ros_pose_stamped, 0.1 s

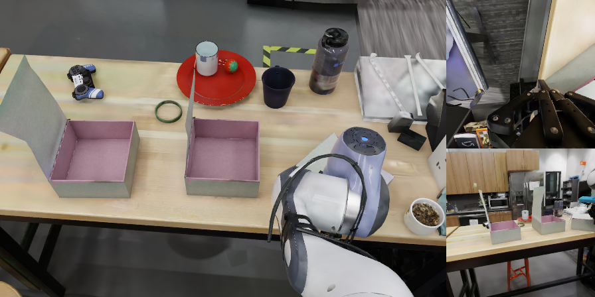R 306 -174 77, 1 0 -100, 96 -28 1, 0. Camera 5 175 941, 55 -19 -81, -32 -95 0
pose: {position: {x: 0.3059, y: -0.1745, z: 0.0769}, orientation: {x: 0.802, y: 0.598, z: 0.002, w: 0.004}}
gripper: {position: 0.0000}

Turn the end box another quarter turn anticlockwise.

pose: {position: {x: 0.3033, y: -0.1757, z: 0.0839}, orientation: {x: 0.799, y: 0.602, z: 0.002, w: 0.001}}
